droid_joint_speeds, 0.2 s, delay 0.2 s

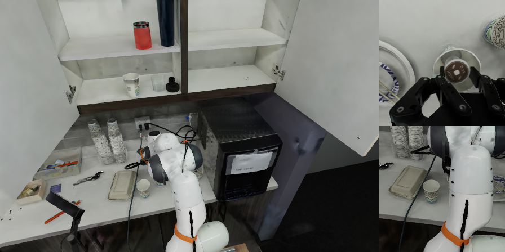R joints 12 27 -2 -111 1 138 7, 611 113 120, -1 -1 -100, -4 100 -1, 50. Camera -355 110 1235, 78 -16 -60, -21 -98 0

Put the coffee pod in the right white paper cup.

[-0.01, 0.05, 0.00, 0.00, 0.00, 0.05, -0.01, 0.89]
